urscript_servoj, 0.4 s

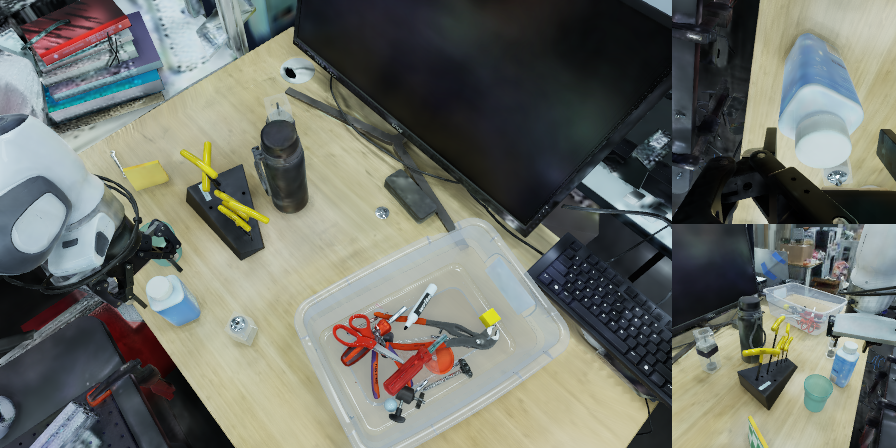R joints -7 -14 40 -155 -12 138 115, 339 151 146, 5 -30 -95, 97 26 -3, 75. Camera 424 -219 854, 28 35 -89, 78 -62 0
servoj([-0.1159, -0.2427, 0.6993, -2.7043, -0.2082, 2.4024, 2.0034])
rq_move(37)

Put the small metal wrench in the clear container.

servoj([-0.0040, -0.2033, 0.6888, -2.5570, -0.1518, 2.2884, 1.6314])
